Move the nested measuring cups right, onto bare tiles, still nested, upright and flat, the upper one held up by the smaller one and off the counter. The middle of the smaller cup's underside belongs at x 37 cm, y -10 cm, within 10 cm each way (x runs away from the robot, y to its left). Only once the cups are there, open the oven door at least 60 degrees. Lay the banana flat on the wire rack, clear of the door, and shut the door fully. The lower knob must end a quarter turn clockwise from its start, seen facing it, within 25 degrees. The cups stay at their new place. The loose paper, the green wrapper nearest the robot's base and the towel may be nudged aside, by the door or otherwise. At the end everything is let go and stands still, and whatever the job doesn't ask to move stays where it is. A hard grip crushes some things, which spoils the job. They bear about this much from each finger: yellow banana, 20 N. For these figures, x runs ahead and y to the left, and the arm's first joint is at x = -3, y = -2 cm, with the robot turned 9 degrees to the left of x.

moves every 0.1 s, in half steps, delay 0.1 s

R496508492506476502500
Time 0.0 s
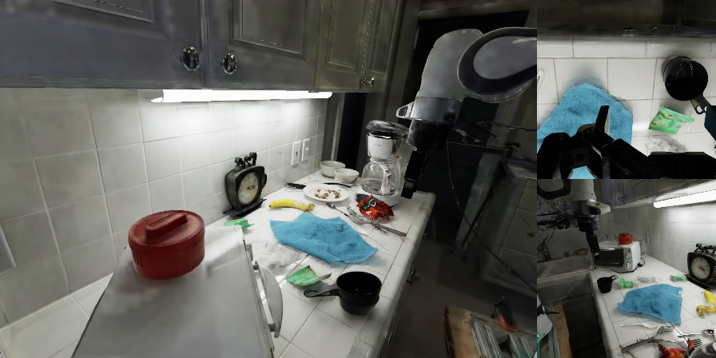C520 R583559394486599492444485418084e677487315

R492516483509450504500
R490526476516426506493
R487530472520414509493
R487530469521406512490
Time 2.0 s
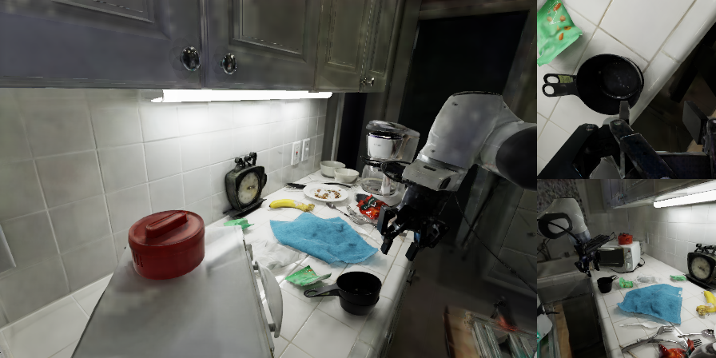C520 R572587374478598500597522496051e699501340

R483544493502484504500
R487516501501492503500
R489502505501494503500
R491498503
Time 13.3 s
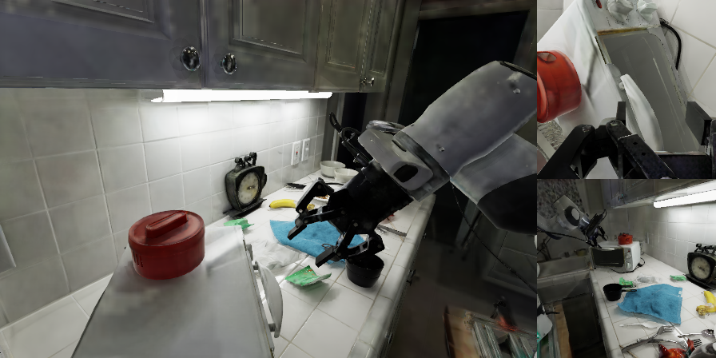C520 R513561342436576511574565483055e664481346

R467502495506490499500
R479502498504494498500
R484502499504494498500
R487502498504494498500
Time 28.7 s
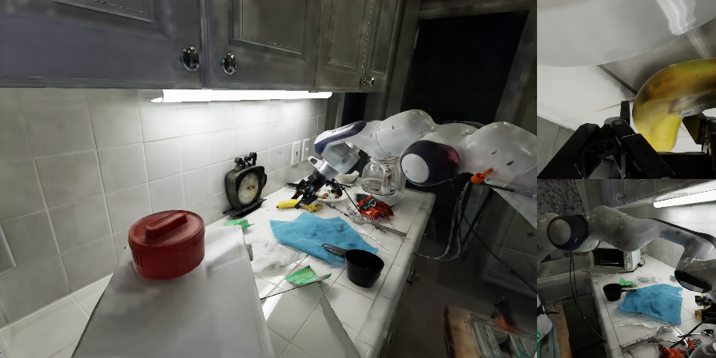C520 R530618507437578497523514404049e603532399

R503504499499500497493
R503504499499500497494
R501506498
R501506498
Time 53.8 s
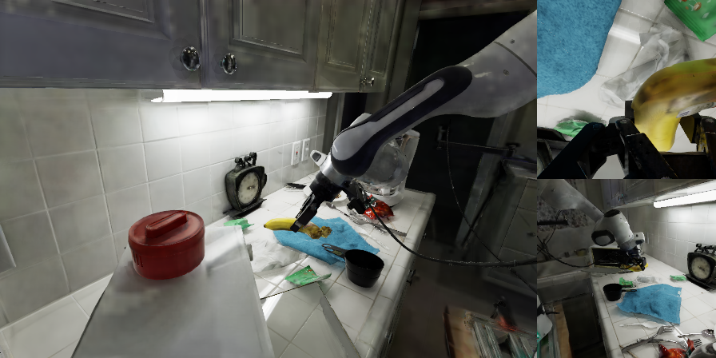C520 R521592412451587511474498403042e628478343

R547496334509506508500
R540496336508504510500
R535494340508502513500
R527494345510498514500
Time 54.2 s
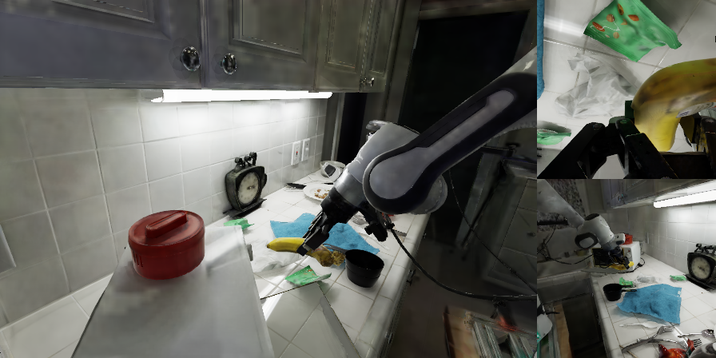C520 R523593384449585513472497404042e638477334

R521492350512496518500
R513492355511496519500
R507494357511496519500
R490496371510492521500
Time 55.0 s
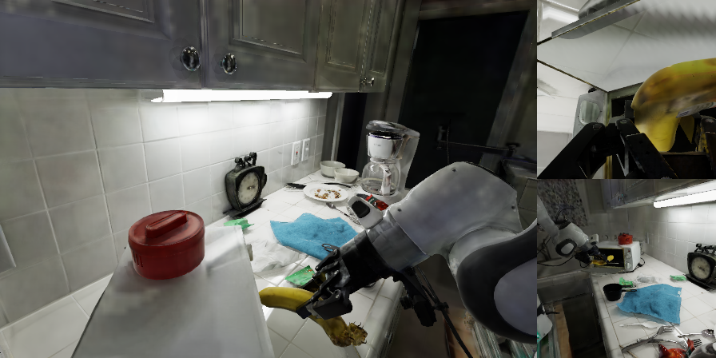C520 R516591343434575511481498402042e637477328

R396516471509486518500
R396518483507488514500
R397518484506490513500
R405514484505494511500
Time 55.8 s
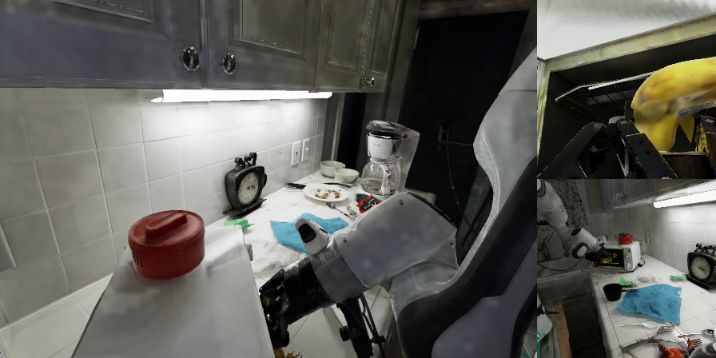C520 R489596335427569506489497401042e610483332

R478514500507498504500
R492510504508498503500
R500504507509498504500
R503496507508498506513
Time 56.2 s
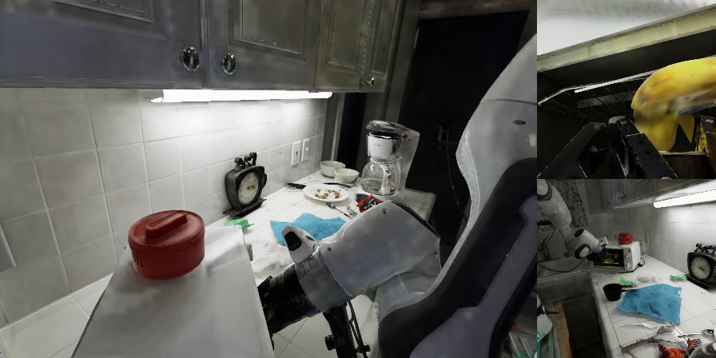C520 R485599333428569506489497401042e605485331

R504492505508498506513
R506492506508498506512
R507494504508496503500
R509500504506498502500
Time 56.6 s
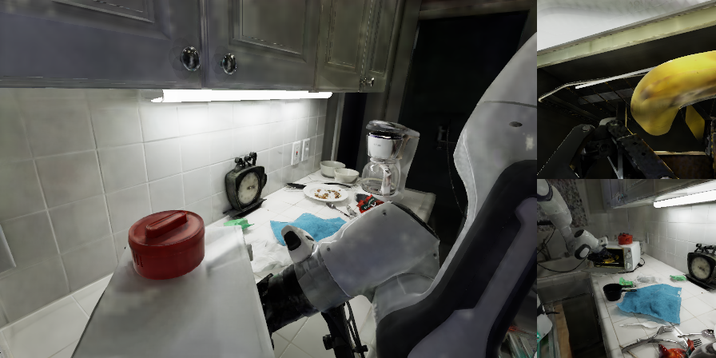C520 R484598334426567507489498401056e604485332

R511502502
R512504501
R510502499
R506502499
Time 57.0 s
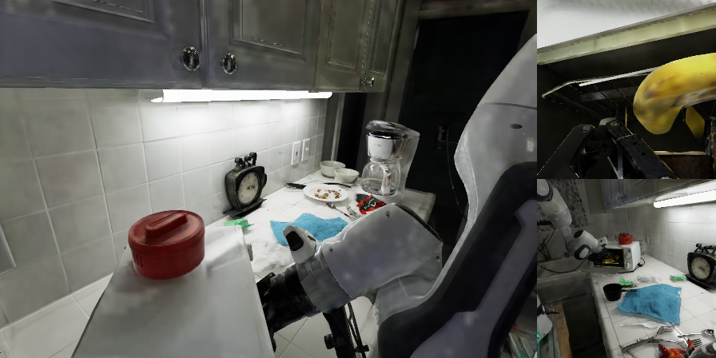C520 R485598334426567508489500401056e604485331

hold
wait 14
R517484497
R532470495
R562462491500498500500
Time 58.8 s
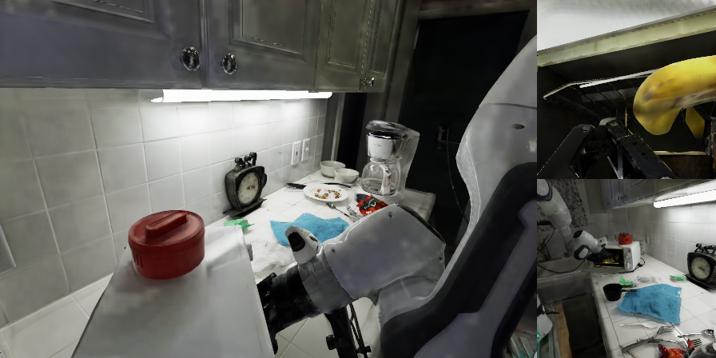C520 R485597334426567508489500401056e606485331

R584458486501496498500
R608462483501494496500
R620466479499492494500
R622478473497488491480
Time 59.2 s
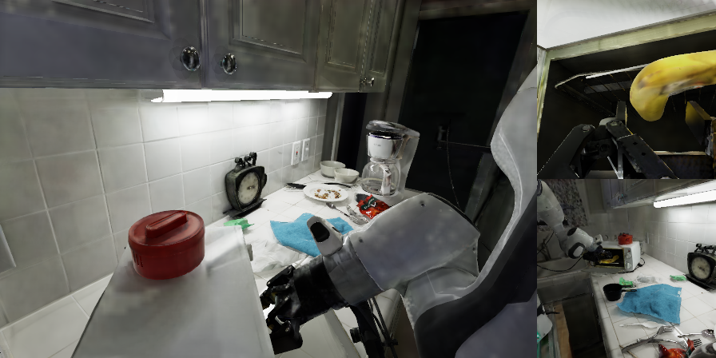C520 R494592333425566508491501400056e615481330

R618486468496486488480
R605496469497484486465
R591500472498484484475
R581504473497484483466
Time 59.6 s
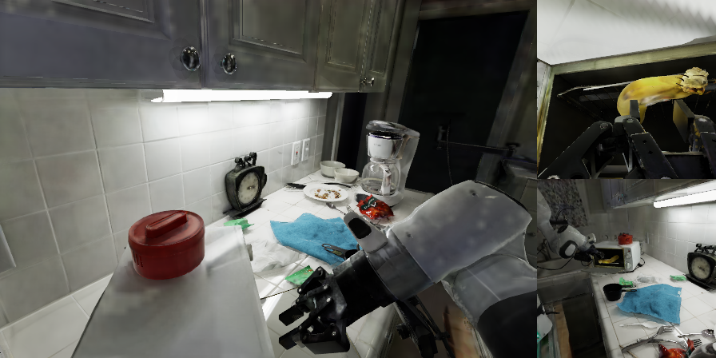C520 R509590328428569503498502400029e631477330

R574504472496484485476
R552502480495490489484
R535502487496494492494
R520502492496498495500
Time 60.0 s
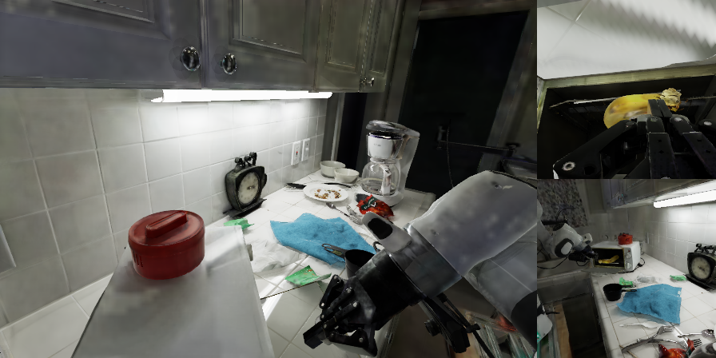C520 R518590325432573497506502400000e642476332

R511504495
R508504496
R505504496
R504502498
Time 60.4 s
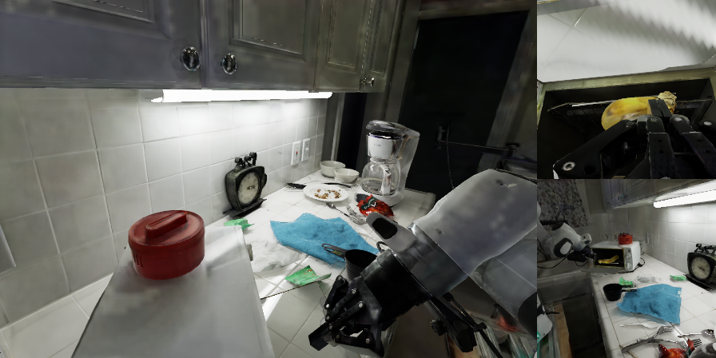C520 R519590325433574496507501400000e644477333

hold
hold
hold
hold
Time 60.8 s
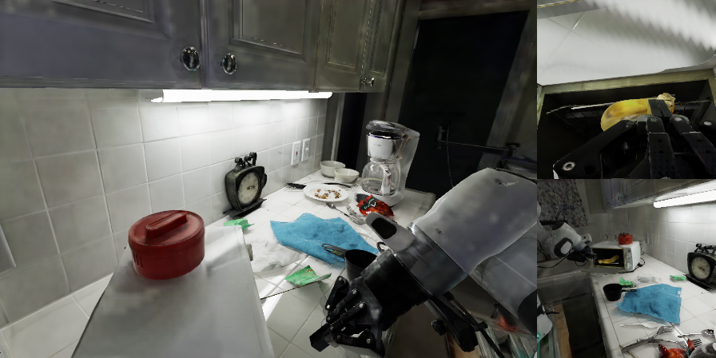C520 R520590324433575496506500400000e644477333

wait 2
R492520490
R483538479
R474556471
R466568465
R452560470
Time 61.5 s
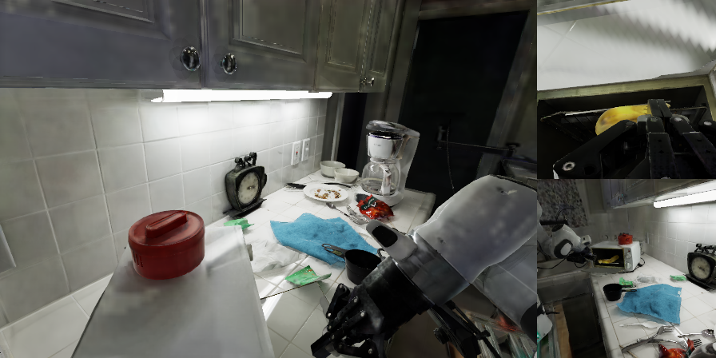C520 R520594322434575495507500400000e641477332

R441546477
R429528481
R423516485
R422510484
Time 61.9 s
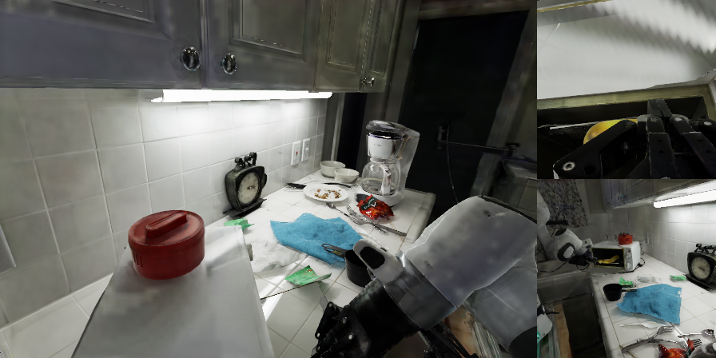C520 R515599319435575495507499400000e629477330

R423510485
R423514485
R425516483
R425518483
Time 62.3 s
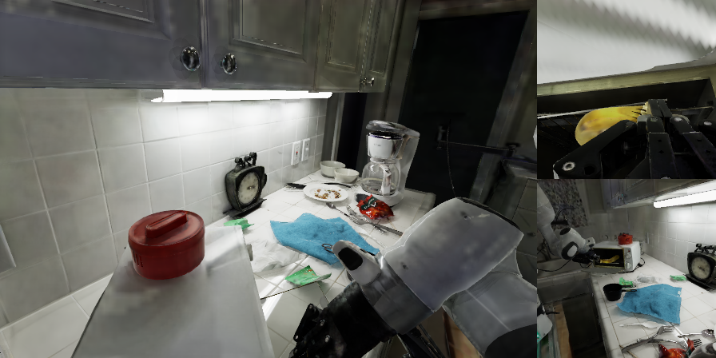C520 R505598317433574495506499400000e622479329

R425518483
R441518487
R458520491
R473520497
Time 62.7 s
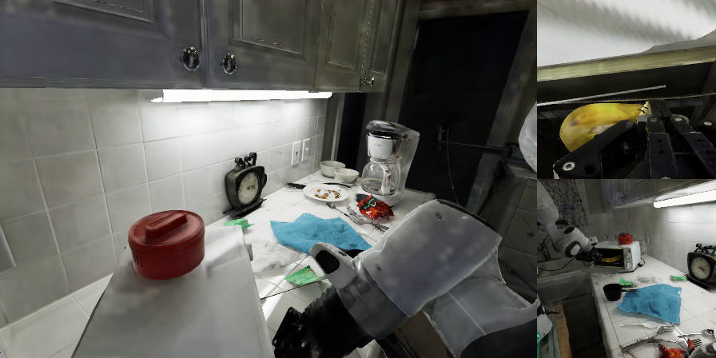C520 R499598315433574495506499400000e617480328

R481518499
R486518500
R486516500
R487514498
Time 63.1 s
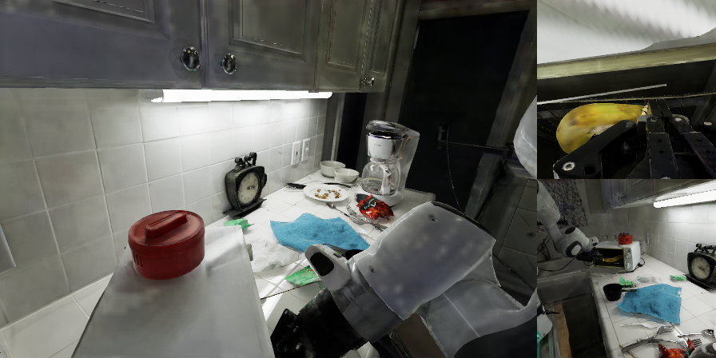C520 R497599315433574495506499400000e615481328

R489512498
R494506498
hold
hold
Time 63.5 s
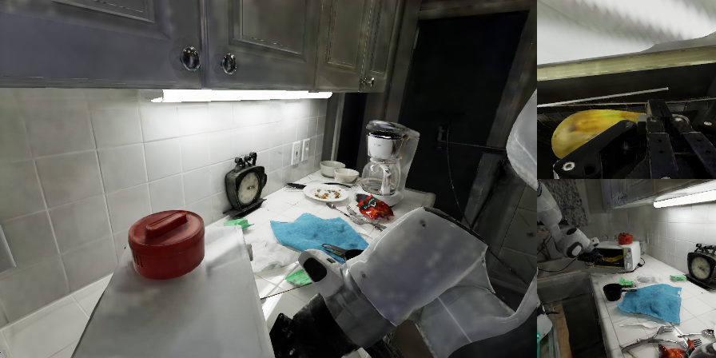C520 R495601314434575496507500400000e613482327

R503500502
R503500502
R503500502
R503500502
R503500502
R503500502
R505500503
R505500503
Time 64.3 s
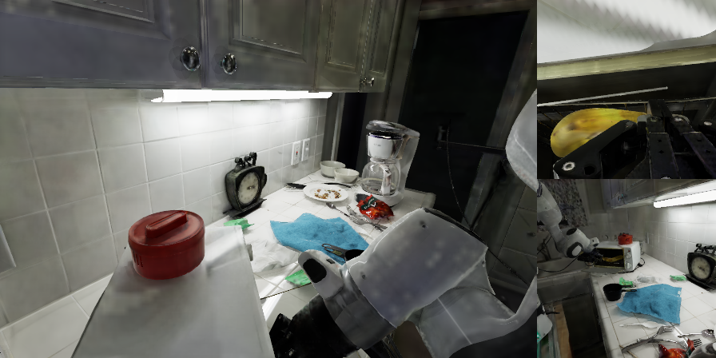C520 R495601314434575496507500400000e613482327

R518484509
R532470514
R563462532501500496500
R593456548501502491500
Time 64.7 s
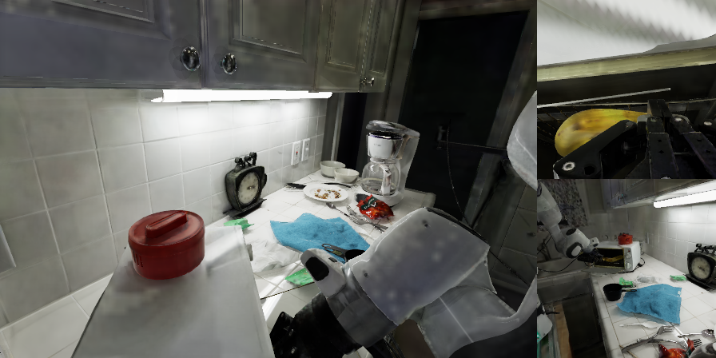C520 R497600316433574496506500400000e615481328

R616454564499504487500
R630452573500504486500
R634460588497512483500
R634468605497520483500
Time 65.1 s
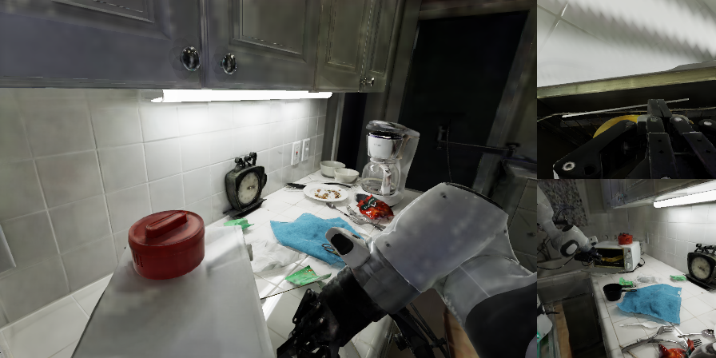C520 R510597326437578499502501400000e629478329

R630480619497530483500
R626488628498536482500
R619494631496540481500
R615498630495542482500
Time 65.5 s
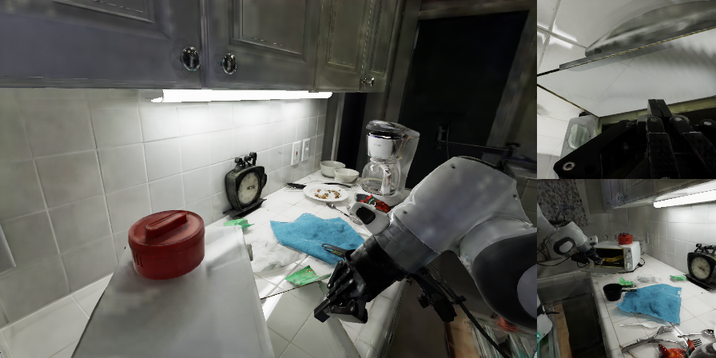C520 R527596345446584507488500401000e647477326

R580524611496536485500
R547552592496530488500
R508572556496518492500
R479582532496510495500
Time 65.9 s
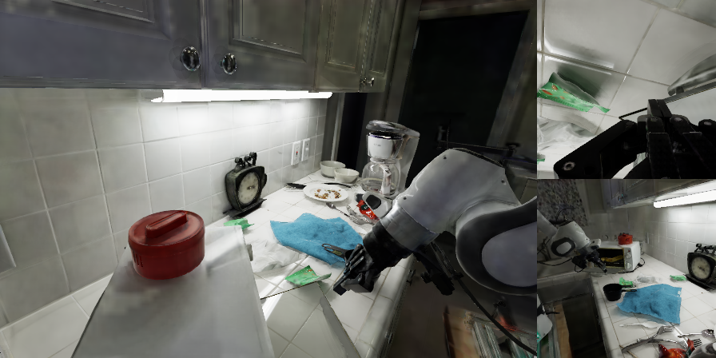C520 R540601364454587516469501405000e650478322

R463580516497506498500
R454574510
R459550504
R466528501
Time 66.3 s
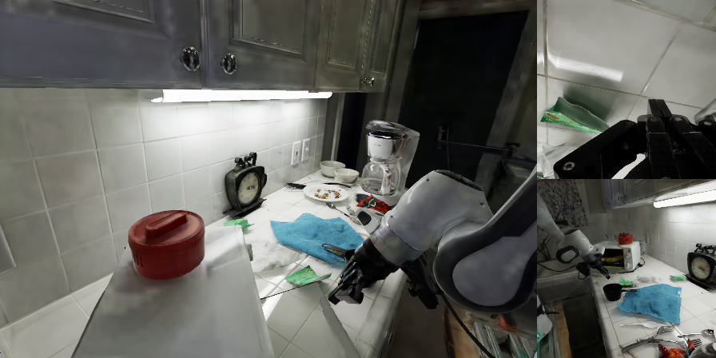C520 R538610366455588517467501406000e637477329

R465484498497498501500
R462448496499494502500
R454408493499486502500
R451378494499478504500
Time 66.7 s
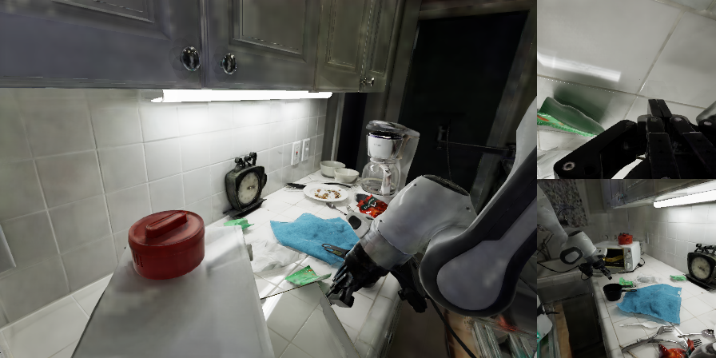C520 R534611366456588516468501405000e633477331

R436358491501472506500
R417344488502468511500
R395350480501466513500
R383364477500464514500
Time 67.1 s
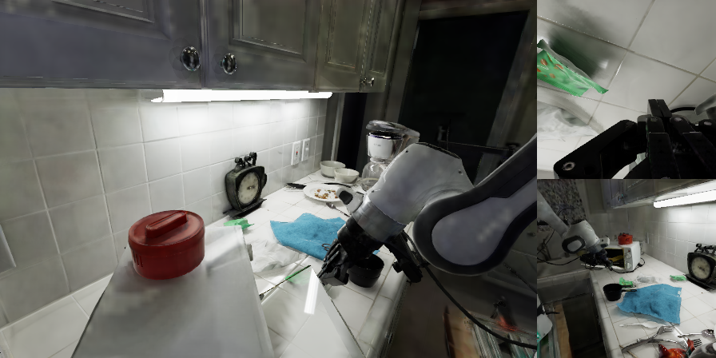C520 R527596365453588511480501402000e642477326

R371390474500464514500
R365410472498464513500
R369440472498470511500
R375460474496472509500
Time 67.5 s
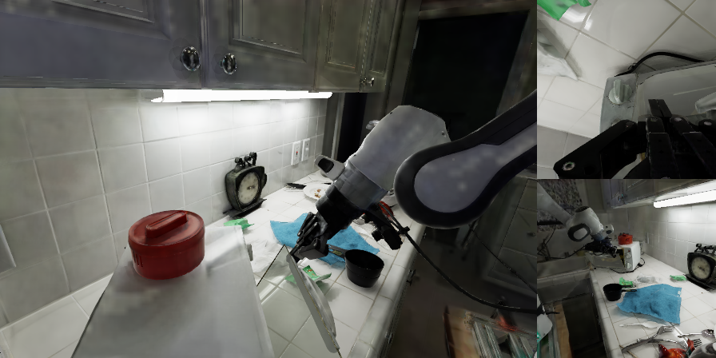C520 R511580362445584504497502400000e643477328

R398478480496480507500
R421488485495484504500
R439492490494490501500
R451492491494492501500
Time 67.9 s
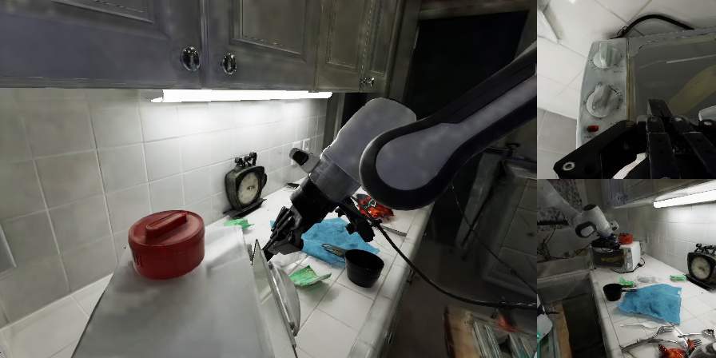C520 R498578360442581498506502400000e634477332

R462490492496494499500
R472490491496494499500
R480490494
R484490494
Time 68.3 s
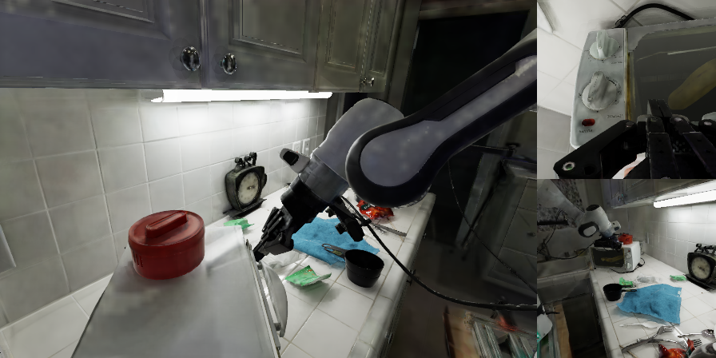C520 R495578359442581497508502400000e631477333

R487490494
R487490494
R489490495
R492494497
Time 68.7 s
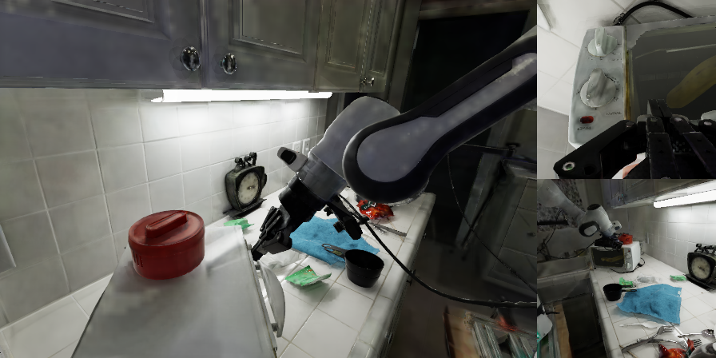C520 R494577359442581495509501400000e630477334

R497498498
R498500499
hold
hold
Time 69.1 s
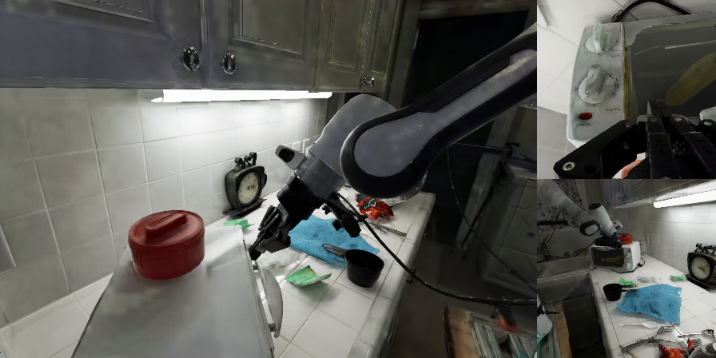C520 R493577359442581494510500400000e630477334

R526502508
R554506517496500499500
R565528539479494498500
R574548555462488496500
R559562566450484495500
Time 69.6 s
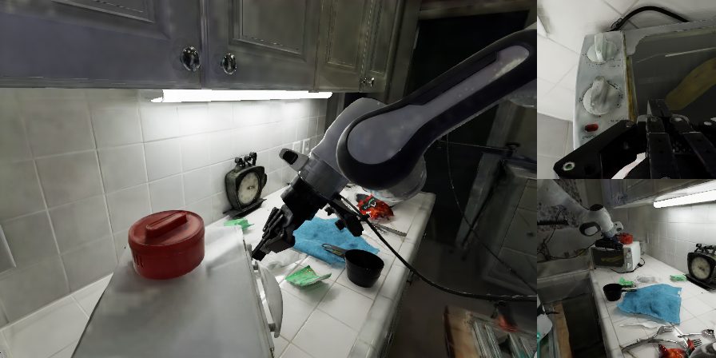C520 R497579361443581488511493401000e630477335

R537568571445482496500
R499578552452484497500
R471590536460488495500
R454592508476492493500
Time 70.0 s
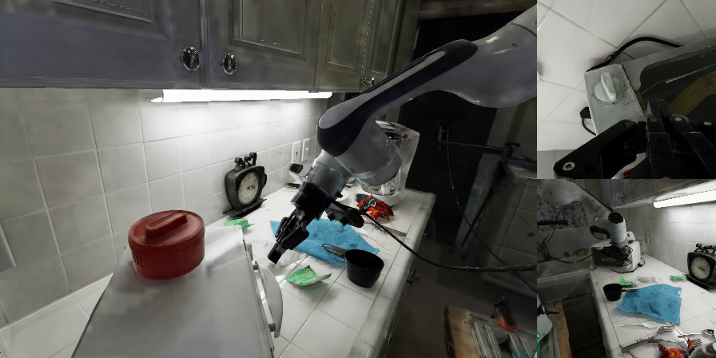C520 R503588370446574461520466408000e624479341

R446586488487496494500
R454568479494498494500
R465552477
R483530486
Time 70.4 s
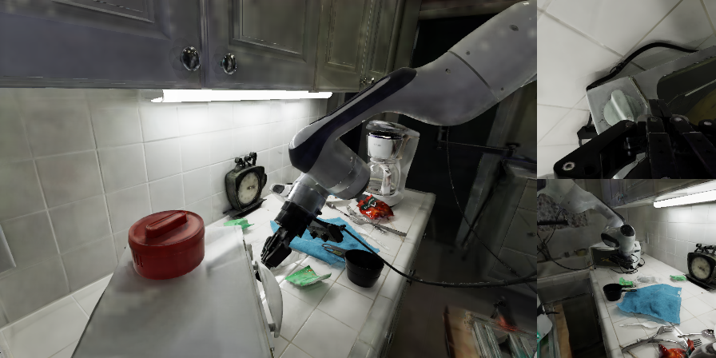C520 R495599368449572453522458412000e610484345

R497516498
R506508506
R509506508
R510506507
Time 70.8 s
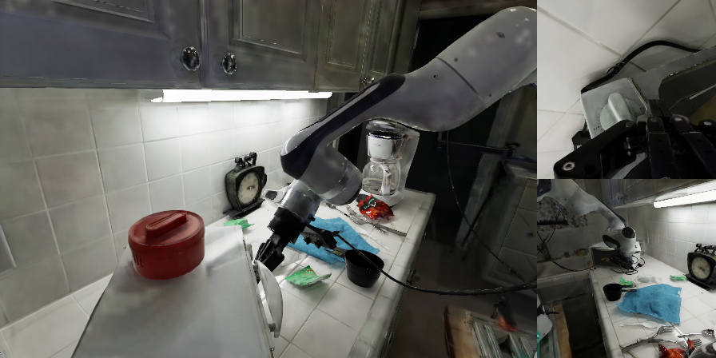C520 R493601366449572452523457412000e606486346

R510506507
R511506505
R511506502
R510504499
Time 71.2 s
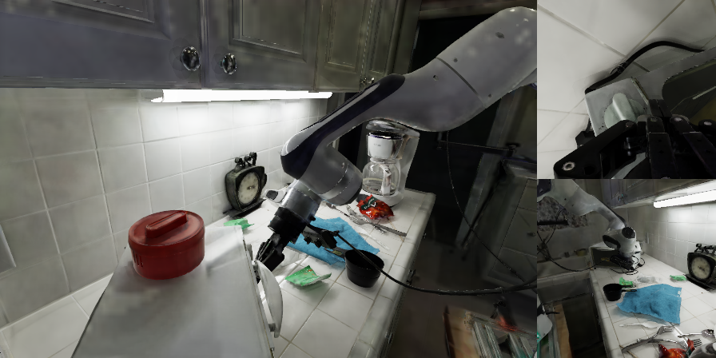C520 R493602367449572453522458412000e606486346

R507502497
R505498496
R502496497
R501494498
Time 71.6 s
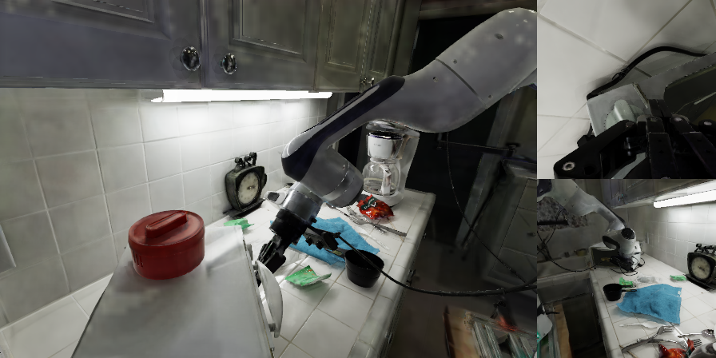C520 R494603367449572453521458412000e607486346

R503494499
R503494499
R503494499
R503496499
hold
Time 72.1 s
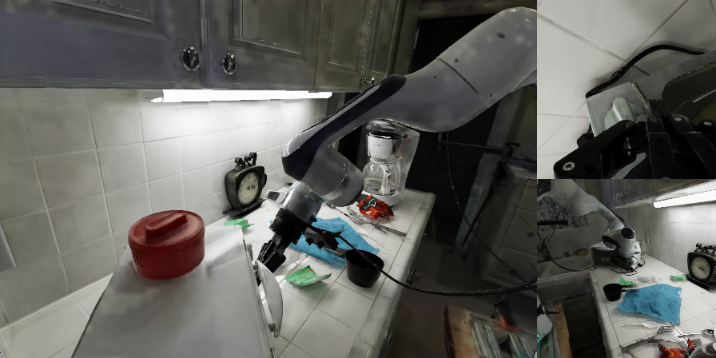C520 R494602367449572453521458412000e607485346

hold
hold
hold
hold
hold
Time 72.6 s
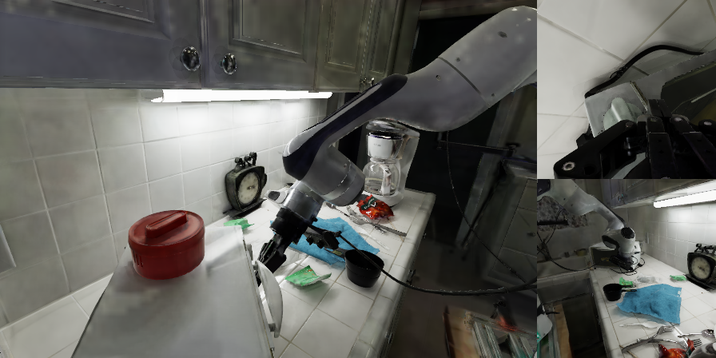C520 R494602367449572453521458412000e607485346

R498500506
R497500512
R495498518
R493496522
R489494524
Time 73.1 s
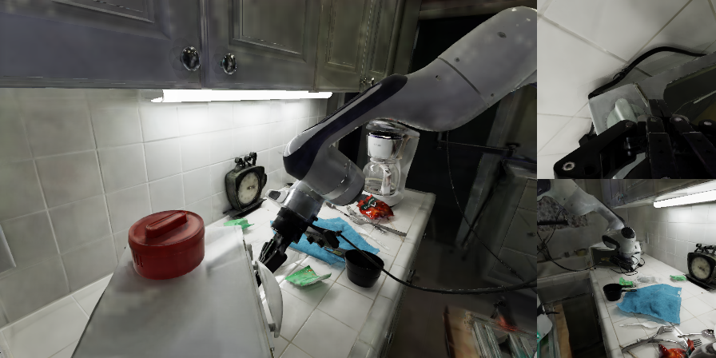C520 R495602368449573454520458412000e607485346

R487492523
R484494523
R484496523
R483498525
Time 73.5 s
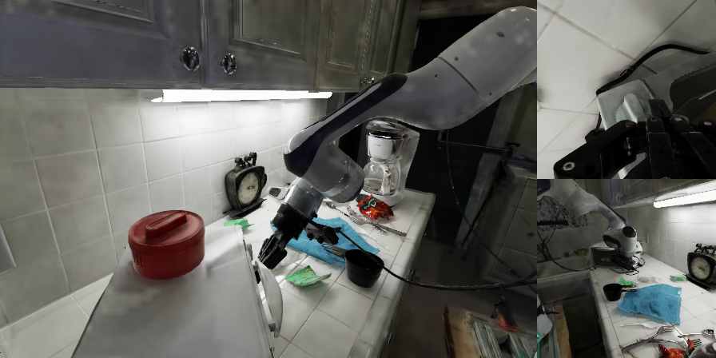C520 R495601371449573454520459411000e608485347

R481500528
R479502527
R478506526
R478508522
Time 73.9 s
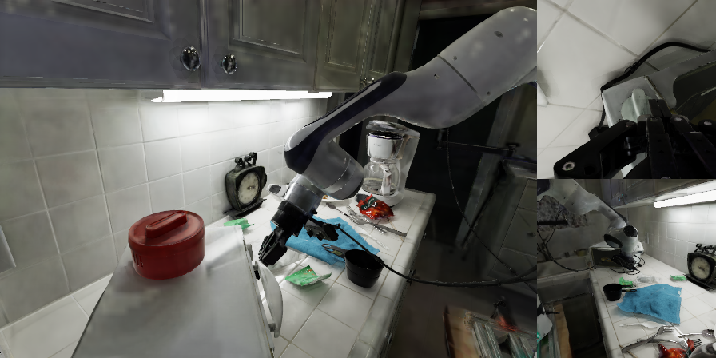C520 R495600373449573454520459411000e608485347

R479510517
R481510511
R482510509
R481508507
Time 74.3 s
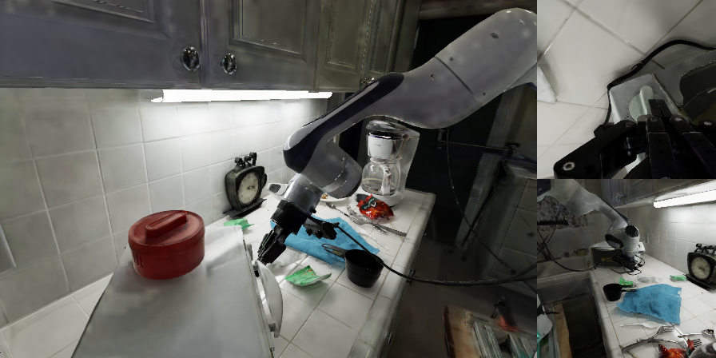C520 R494601375449573455520459411000e607486348

R482508505
R482508505
R482508505
R482508505
R482508505
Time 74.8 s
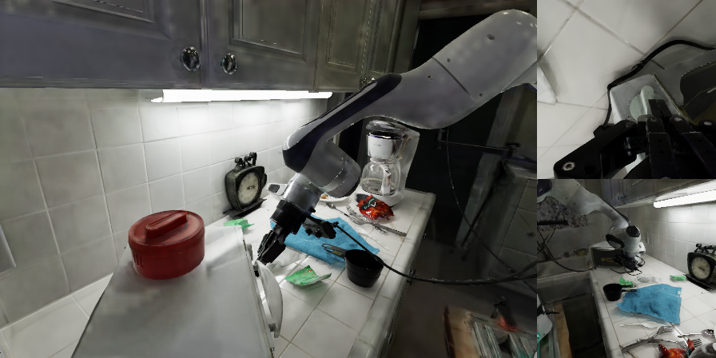C520 R494601375449573454520458412000e606486348

R483506501
R484502499
R485502497
R483500496
